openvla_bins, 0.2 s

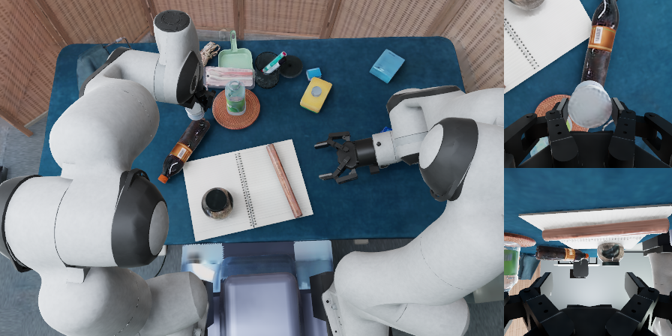R 194 -19 1081, -93 19 32, 9 94 -32, 85. L -161 -177 1043, -2 34 94, -95 -31 10, 50. Camera 1126, 0 -32 -95

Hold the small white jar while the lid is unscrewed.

131 130 129 128 128 128 254 143 135 125 129 129 134 31
